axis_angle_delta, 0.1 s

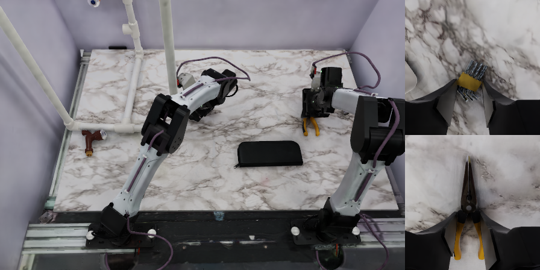R 429 -340 19, 51 -1 -86, -1 -100 1, 36. L 441 91 18, 36 54 -76, 84 -55 0, 40. Camera -193 82 942, 50 -2 -86, -2 -100 1

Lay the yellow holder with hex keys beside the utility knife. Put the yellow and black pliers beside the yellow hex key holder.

right position: 0.0 0.1 0.2; gripper: 2.8
left position: -0.2 -0.1 0.1; rotation: -0.48 0.88 -0.01 0.6; gripper: 3.2
